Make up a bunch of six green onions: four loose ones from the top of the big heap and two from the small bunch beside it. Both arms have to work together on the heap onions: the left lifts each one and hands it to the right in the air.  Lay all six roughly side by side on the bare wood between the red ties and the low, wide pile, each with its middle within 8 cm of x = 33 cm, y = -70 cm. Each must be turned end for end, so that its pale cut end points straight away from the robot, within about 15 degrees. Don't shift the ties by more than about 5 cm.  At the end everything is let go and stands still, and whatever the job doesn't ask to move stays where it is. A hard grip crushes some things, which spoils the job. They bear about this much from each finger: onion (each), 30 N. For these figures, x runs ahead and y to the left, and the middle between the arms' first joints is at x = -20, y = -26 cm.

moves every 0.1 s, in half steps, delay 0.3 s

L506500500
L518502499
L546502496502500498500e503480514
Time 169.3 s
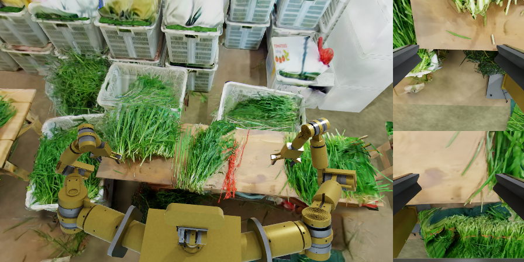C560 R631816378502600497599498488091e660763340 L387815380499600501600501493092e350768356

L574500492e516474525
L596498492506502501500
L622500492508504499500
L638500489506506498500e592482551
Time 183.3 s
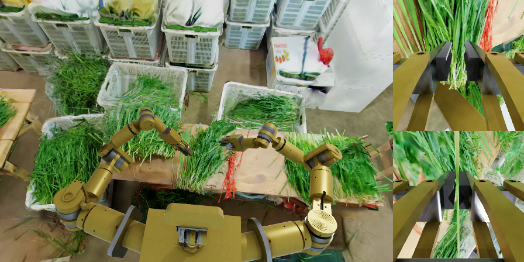C560 R550811413474585545459448575004e639747355 L496813393549586485583449480017e400761372

R598524516470588500500e451500508 L456542500507492532500
R593540512470588506500 L456540500507490532500
R601554514471590512500 L456542500506492530500
R601560514471588516500 L456544500506492530500
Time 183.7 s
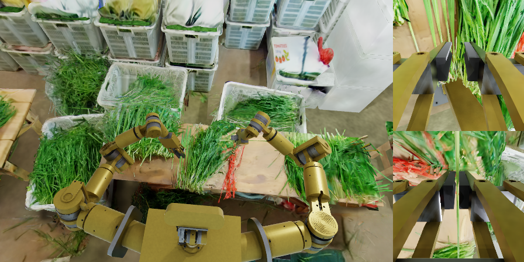C560 R573813417505595532517467593004e627743359 L485822393528596493595472485017e404759373

R605562513478590520500 L458552497504492526500
R605562511484592519500 L463558495504494520500
R599564512489590515500 L473560494501496512500
R585564509493588511500 L481560494
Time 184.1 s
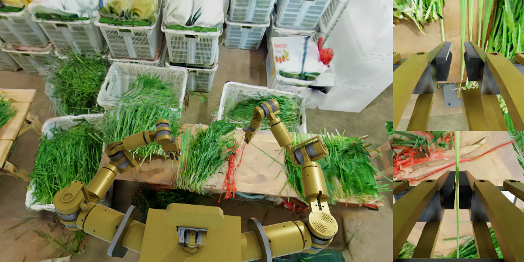C560 R594825421507599508576490564004e625744359 L476831394507600500599493491017e409759372

R560562503496570504500 L490556497
R536558499498554502500 L494552497
R516546499500530500500 L496546496
R506536496498512500500 L498544496
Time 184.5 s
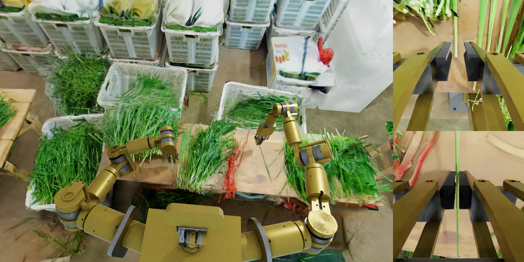C560 R613838423501600500600499505004e630745359 L472843394501600501600499493017e410763369

R500522498 L498530496
R498510498 L498516496
R500504498e502510498 L500506498
Re504510498
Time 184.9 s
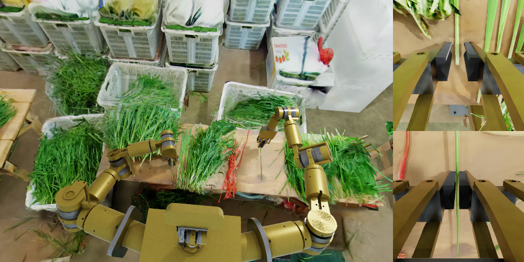C560 R615846423501600500599499489004e630748358 L471851394501600500600499494017e409767368

hold
hold
hold
R500502500500500500506
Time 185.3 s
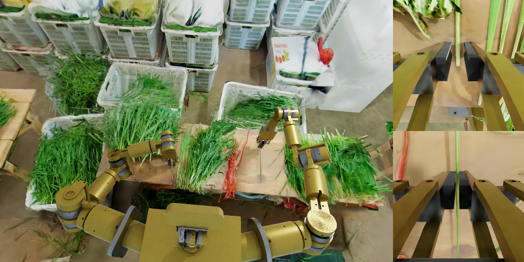C560 R614846424501600500599499489005e629749358 L471852393501600500600499494017e409767367

R500504500 L500500498
R498510498 L500502498500500502500
R498516498 L500504498
R500518498 L502508498
R500516498 L500510500
R500512498 L498508498
R500508500 L498508498
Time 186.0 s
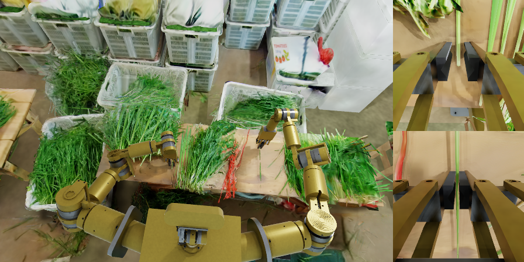C560 R614848424501600500599499490005e629750358 L471853393500600500600500493017e410767367

R500504500500500500514 L500508498500500502488
R500500500500500500511 L500500500500500500500
R500500500500500500507 L500500500500500500507
L496492500500500500518
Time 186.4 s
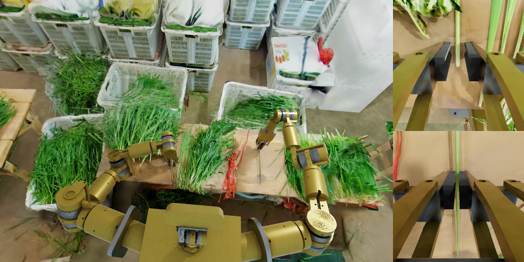C560 R614850423501600500599499490008e628751358 L471852393500600501600500493012e410768367

L500496502500500500511
hold
hold
hold
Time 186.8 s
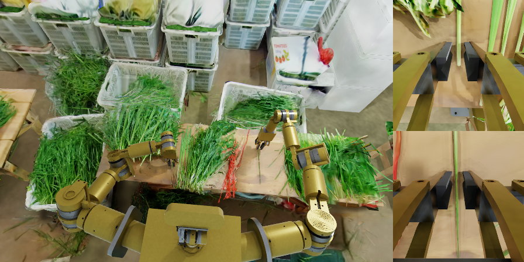C560 R614850423501600500599499490015e628751358 L471852393500600500600500493017e409768367

hold
L500500500500500500489
L502500498500500500489
L504500498500500502495
L504502498
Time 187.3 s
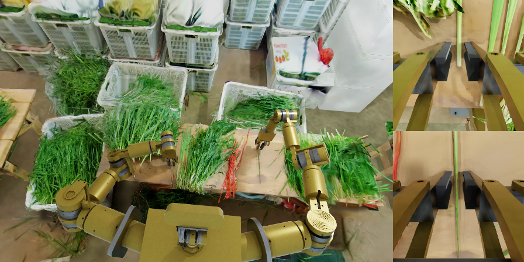C560 R614850423501600500599499490015e628751358 L471852394500600500600500494012e409767367

L504502498500500500505
L502504500500500500505
L500504500500500500505
L500502498500500500505
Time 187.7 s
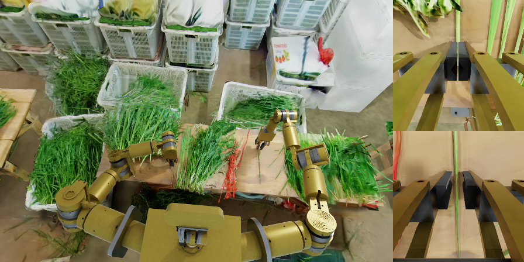C560 R614850423501600500599499490015e628751358 L471852393500600500600500493001e410767367

L500502500500500500505
L500504500500500500505
L498504500500500500505
L498504500500500500505
L500504500500500500505
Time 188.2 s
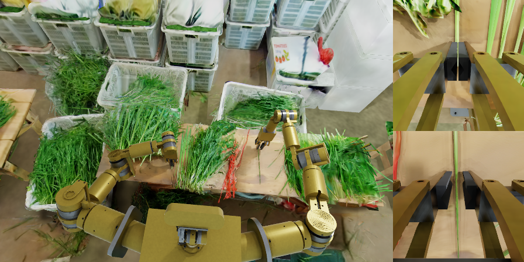C560 R614850423501600500599499490015e628751358 L471853393500600501600500494001e410767367

L500504498500500500505
L500500500500500500505
hold
hold
hold
hold
L500502498
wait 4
L500498500
L500494500
L500494494500500500516
L499494490500500500516
L501496482500500500510
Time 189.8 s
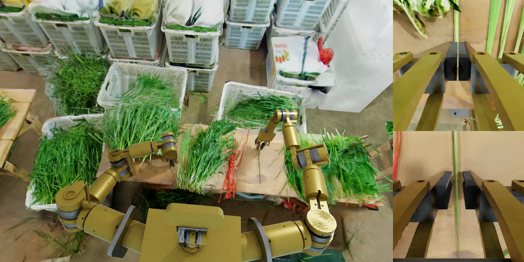C560 R614850423501600500599499490015e628751358 L472853393500600501600500494002e410768367

L500498476
L500502480
L499502486
L499500492
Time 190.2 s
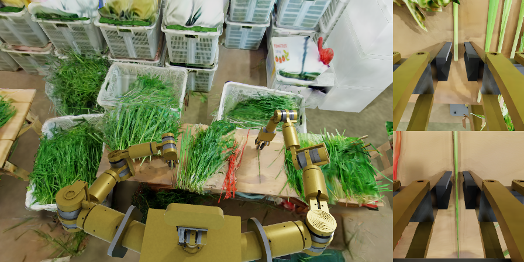C560 R614850423501600500599499490015e628751358 L472852390500600501600500494017e410768367

hold
hold
hold
L498502500
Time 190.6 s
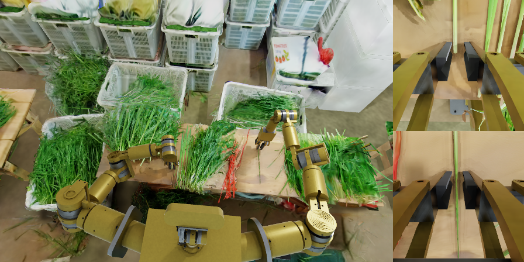C560 R614850423501600500599499490015e628751358 L472852388500600501600500493017e409769366

L496504502
L496504502
L496502502
L498502502
L500504500
hold
